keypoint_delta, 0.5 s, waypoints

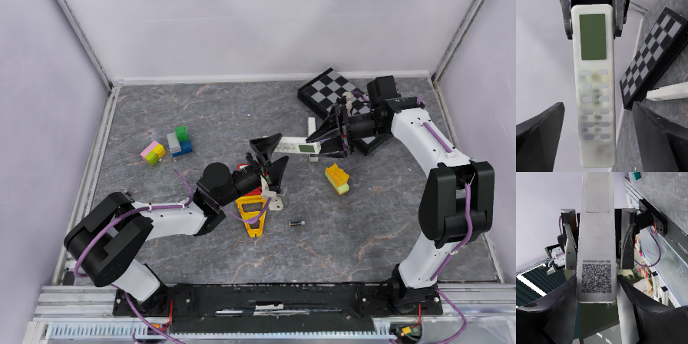R 106 704 472, -96 28 -2, 27 91 -32, 36. L 34 727 474, 88 -8 48, 25 92 -31, 65. Camera 955, -3 87 49, 100 3 0

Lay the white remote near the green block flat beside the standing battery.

R500500500507524491493476509 L506497505502501497498493500
